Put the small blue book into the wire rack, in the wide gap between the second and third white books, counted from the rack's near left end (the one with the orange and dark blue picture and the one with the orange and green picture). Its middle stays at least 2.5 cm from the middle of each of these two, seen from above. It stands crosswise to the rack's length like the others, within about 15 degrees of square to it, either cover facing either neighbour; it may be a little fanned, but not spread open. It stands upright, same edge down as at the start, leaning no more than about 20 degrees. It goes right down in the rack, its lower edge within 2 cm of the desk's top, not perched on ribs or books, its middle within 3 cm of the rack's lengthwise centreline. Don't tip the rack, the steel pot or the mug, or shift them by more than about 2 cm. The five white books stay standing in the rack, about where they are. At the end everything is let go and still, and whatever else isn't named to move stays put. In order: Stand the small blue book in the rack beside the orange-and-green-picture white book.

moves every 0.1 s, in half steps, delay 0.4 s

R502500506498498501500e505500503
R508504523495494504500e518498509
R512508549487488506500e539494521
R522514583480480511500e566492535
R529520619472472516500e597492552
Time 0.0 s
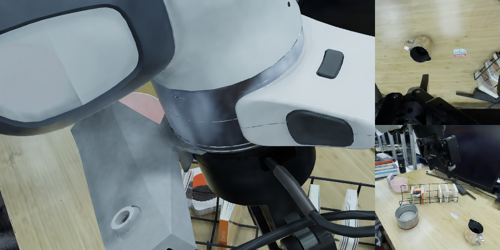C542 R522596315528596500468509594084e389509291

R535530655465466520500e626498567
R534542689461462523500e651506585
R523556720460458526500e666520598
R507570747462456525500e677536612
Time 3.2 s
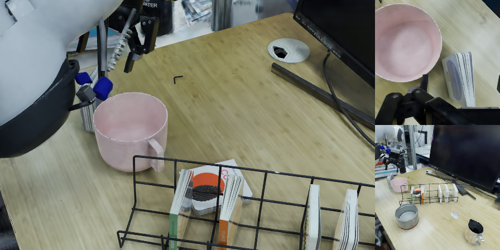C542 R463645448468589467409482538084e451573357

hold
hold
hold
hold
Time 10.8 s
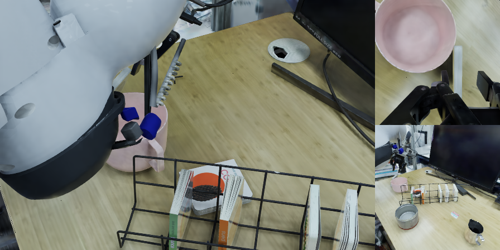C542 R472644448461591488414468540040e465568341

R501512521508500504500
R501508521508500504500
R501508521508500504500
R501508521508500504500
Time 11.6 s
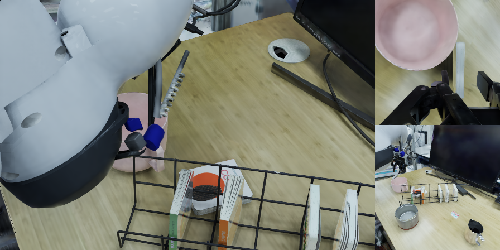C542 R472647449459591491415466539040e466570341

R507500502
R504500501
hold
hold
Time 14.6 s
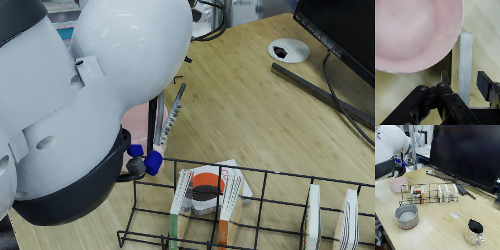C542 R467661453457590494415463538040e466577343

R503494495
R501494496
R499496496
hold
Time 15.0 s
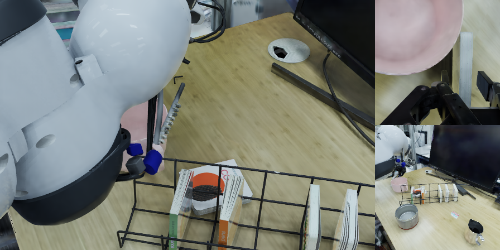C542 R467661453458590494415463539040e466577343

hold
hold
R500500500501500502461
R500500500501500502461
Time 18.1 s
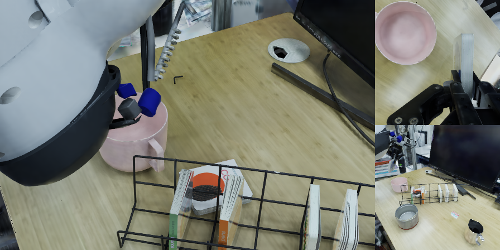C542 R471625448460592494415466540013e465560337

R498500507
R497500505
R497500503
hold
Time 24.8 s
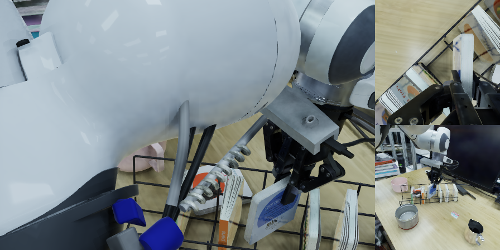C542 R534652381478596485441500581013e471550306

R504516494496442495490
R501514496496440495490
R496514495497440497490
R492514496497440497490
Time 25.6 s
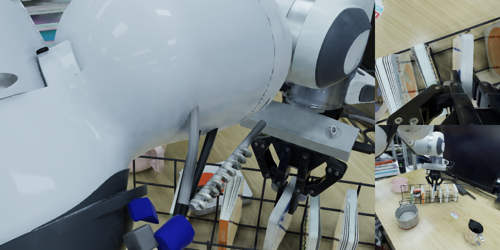C542 R536657381489596476411501546013e472552308

R500500500500500500490
R500500500500500500490
hold
hold
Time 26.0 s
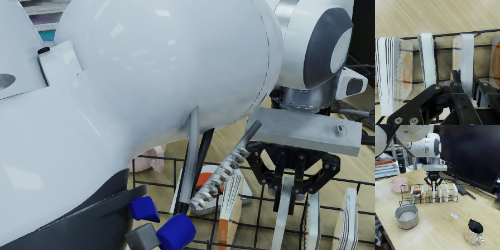C542 R535659381495596474403502525013e472552307

hold
R497504499
R496508499
R496508499500500500520
R496508499500500500520
R496508499500500500520
R495508497500500500510
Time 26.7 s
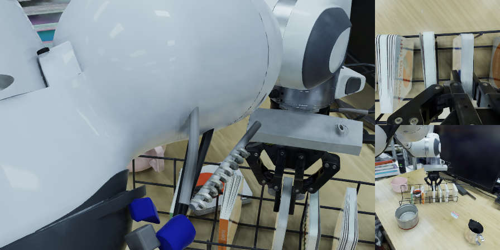C542 R535658381496596474403502523013e472552307

R495506497
R495506497
R495504497
R495502497
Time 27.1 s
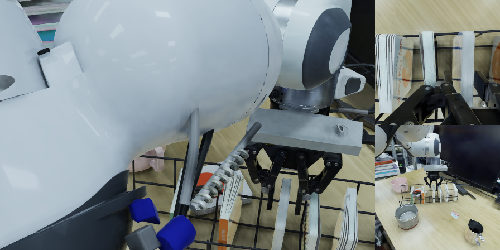C542 R535659381495597474403502523033e472552307

hold
R499496498
R501494497
R501494497
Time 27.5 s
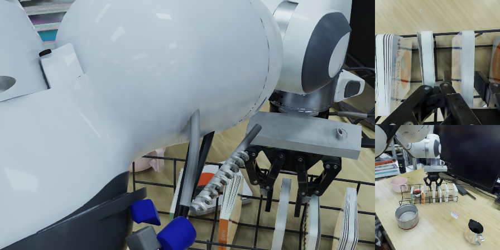C542 R535660381495597475403501523034e472552307

R499466496
R498438494
R496398493497500499508
R492366490497498499508
R491358486496498501540
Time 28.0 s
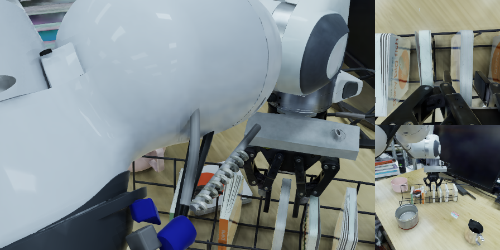C542 R535660382495597475403501523034e472552307

R492360484496496501540
R492404482495496504540
R495446485497498505530
R496480487497498505521
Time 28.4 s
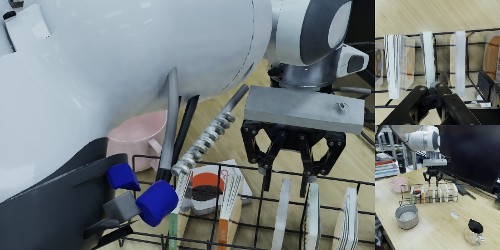C542 R535648383497597476403503524043e469546307

R496496489498498507512
R496498489498498507500
R496498489498498507500
R500498494
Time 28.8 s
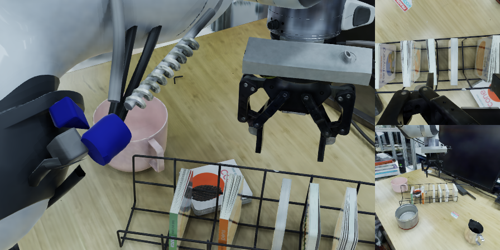C542 R534634382498597475403505524077e464539306

hold
R501500504
R502502506
R502502506
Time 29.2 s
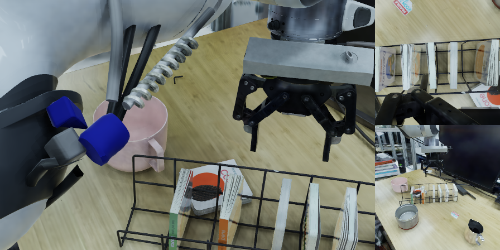C542 R534633380497596473403504523085e464539306

R503502503
hold
hold
hold
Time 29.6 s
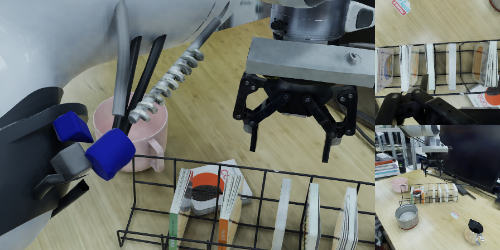C542 R533633380495596474403502523085e465540305

hold
hold
hold
hold
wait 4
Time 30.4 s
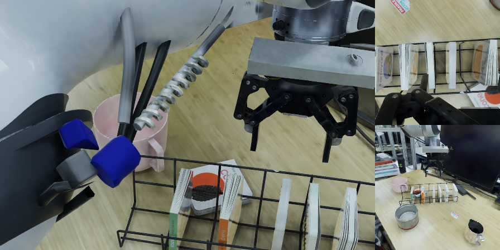C542 R534633381495596474403501523085e465541305

hold
hold
hold
hold
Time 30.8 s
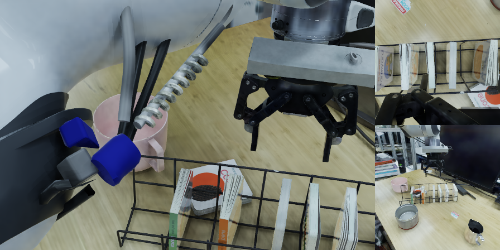C542 R534633381496596474403502523085e465541306

done
